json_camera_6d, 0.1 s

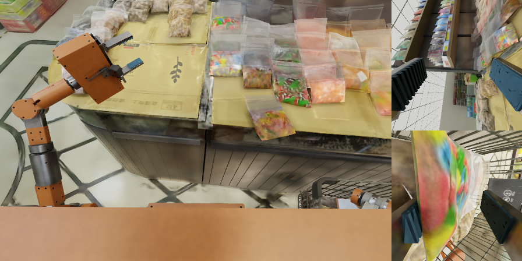R 687 328 725, 69 45 56, 69 -20 -69, 53. L -171 -216 503, 78 -58 24, 8 47 88, 73. Base. Camera 575, 0 -53 -85
{"right": {"position": [0.687, 0.328, 0.725], "rotation": [0.193, -0.871, 0.451, 0.693, -0.204, -0.691], "gripper": 0.053}, "left": {"position": [-0.171, -0.216, 0.503], "rotation": [0.618, 0.669, -0.412, 0.080, 0.468, 0.880], "gripper": 0.073}, "base": [0.000, 0.000, 0.000]}

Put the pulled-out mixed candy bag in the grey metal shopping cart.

{"right": {"position": [0.687, 0.328, 0.725], "rotation": [0.193, -0.871, 0.451, 0.693, -0.204, -0.691], "gripper": 0.051}, "left": {"position": [-0.171, -0.216, 0.503], "rotation": [0.618, 0.669, -0.412, 0.080, 0.468, 0.880], "gripper": 0.072}, "base": [0.000, 0.000, 0.000]}
